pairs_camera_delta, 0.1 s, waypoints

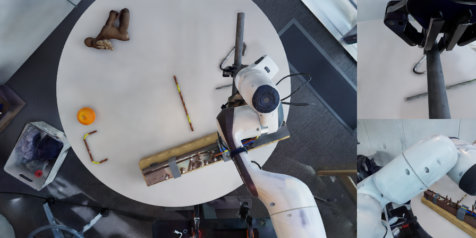R 218 -190 956, 1 -41 91, 100 2 0, 27. Camera 1100, -1 13 -99

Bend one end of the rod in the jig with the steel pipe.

position x=+15 y=+31 z=+27 rotation rx=-0.3 ry=-2.6 rz=+23.6 grip=-27
